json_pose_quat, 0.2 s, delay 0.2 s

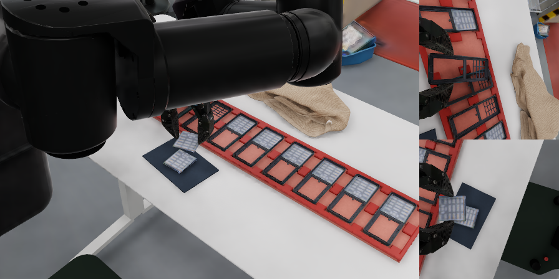R 361 -14 75, 0 0 -100, -34 94 0, 47. L 455 185 49, 58 -10 -81, -25 -97 -6, 54. Camera -182 -559 763, 55 49 -67, 67 -75 0
{"right": {"position": [0.361, -0.014, 0.075], "rotation": [0.000, 0.173, -0.985, 0.000], "gripper": 0.047}, "left": {"position": [0.455, 0.185, 0.049], "rotation": [0.012, 0.942, -0.127, 0.311], "gripper": 0.054}}

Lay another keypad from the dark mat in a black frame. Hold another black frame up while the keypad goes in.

{"right": {"position": [0.374, -0.022, 0.086], "rotation": [-0.003, 0.260, -0.966, 0.001], "gripper": 0.042}, "left": {"position": [0.455, 0.151, 0.061], "rotation": [0.046, 0.927, -0.268, 0.259], "gripper": 0.040}}
